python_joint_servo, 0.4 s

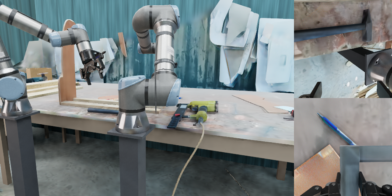R joints -74 -126 -75 -69 90 113, 725 -282 105, 0 -1 -100, -99 13 0, 31. L joints -132 -76 -130 -54 65 -40, 125 -89 189, -16 -42 -89, -5 -90 43, 88. Camera -825 -745 328, 91 35 -20, 36 -93 0
right.servo_j([-1.283, -2.204, -1.304, -1.208, 1.570, 1.977])
right.gripper.move(0.031)
left.servo_j([-2.308, -1.320, -2.275, -0.934, 1.137, -0.698])
left.gripper.move(0.088)

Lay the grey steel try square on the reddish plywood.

right.servo_j([-1.278, -2.380, -1.028, -1.302, 1.571, 2.783])
right.gripper.move(0.000)
